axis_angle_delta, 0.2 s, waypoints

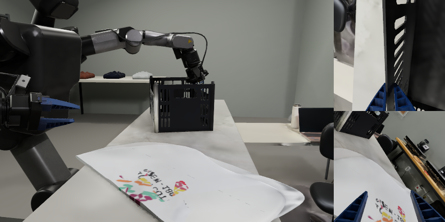R 244 -258 188, 74 66 -15, 55 -46 70, 60. L 583 483 161, 34 19 -92, -89 -25 -39, 10. Camera 590 -854 337, -14 97 -21, 99 15 0

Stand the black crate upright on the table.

right position: 0.0 0.0 0.0; rotation: -0.03 -1.00 0.05 0.2; gripper: 6.0
left position: -0.6 0.7 -0.1; rotation: 0.62 0.73 0.29 1.4; gripper: 0.0
